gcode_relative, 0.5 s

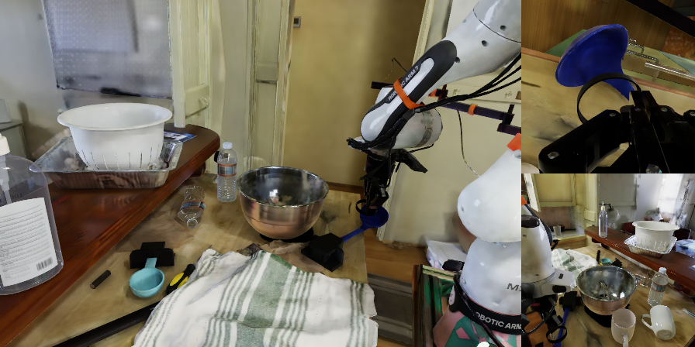R 244 -274 78, 1 0 -100, -43 90 0, 3. Camera 218 630 539, 34 -85 -39, -92 -39 5

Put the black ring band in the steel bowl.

G91 G1 X63.8 Y33.0 Z78.2 A-1.1 B-1.0 C-13.9 S0.0
